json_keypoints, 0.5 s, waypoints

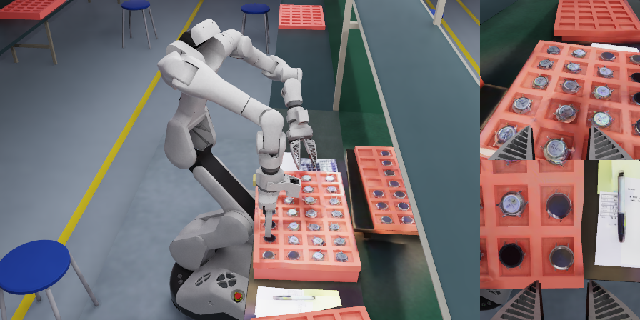R 353 -398 212, 0 0 -100, 46 -89 0, 44. L 321 0 215, 52 -61 -60, -76 -64 0, 55. Base. Head 0 55. Camera 868 -1489 1309, -41 72 -56, 87 49 0
{"right": {"points": [353.3, -398.0, 331.9, 338.4, -369.6, 211.9, 367.7, -426.5, 211.8]}, "left": {"points": [258.7, 73.5, 286.5, 292.2, -23.9, 214.4, 349.3, 24.2, 214.6]}, "base": [0.0, 0.0, 0.000], "head": [0.000, 0.966]}

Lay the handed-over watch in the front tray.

{"done": true}
